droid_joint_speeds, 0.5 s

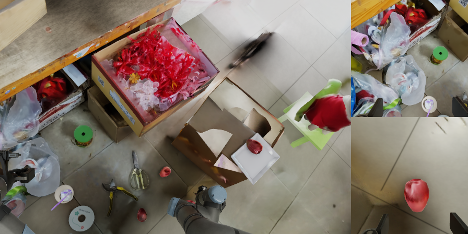R joints -111 -107 -145 -18 90 91, 272 -469 118, 0 0 -100, -92 38 0, 80. L joints -45 -52 -111 -85 70 40, 371 276 603, 48 0 -88, 1 -100 0, 87. Camera 157 17 1525, 38 -27 -89, -9 -96 25

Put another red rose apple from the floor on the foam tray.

[-0.01, -0.22, -0.01, 0.23, 0.00, -0.06, 0.01, 0.00, 0.00, 0.00, 0.00, 0.00, 0.00, 0.00]
